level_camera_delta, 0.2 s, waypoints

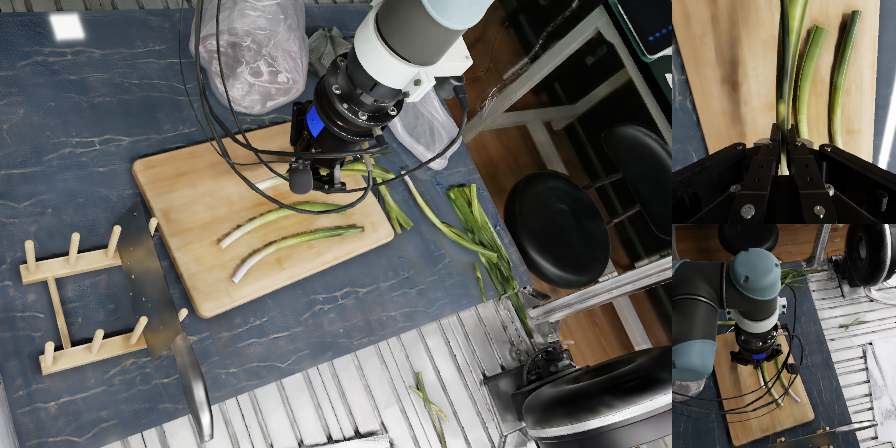R 235 658 400, 0 100 1, 39 1 -92, 7. Camera 762, 37 83 42, 91 -40 0

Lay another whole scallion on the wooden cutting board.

R449534489500479500493
